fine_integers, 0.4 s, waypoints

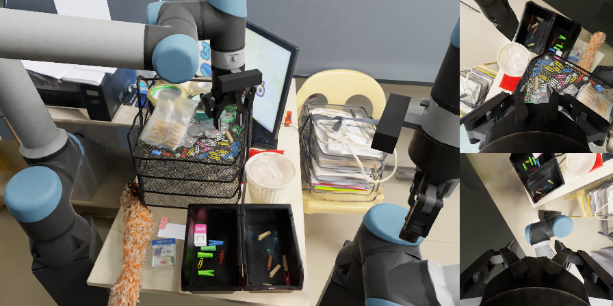R -128 -327 409, 0 -8 -100, 91 -41 3, 85. L 210 -24 291, -5 -3 -100, -48 88 0, 48. Camera -448 -87 794, 73 6 -68, 10 -99 2
-12816,-32665,40940,25788,16725,-681,8492,21028,-2437,29077,7653,-29887,237,4757

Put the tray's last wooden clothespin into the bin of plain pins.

-12815,-32672,40943,25785,16722,-682,8490,20874,-2547,26472,7517,-29918,290,1756
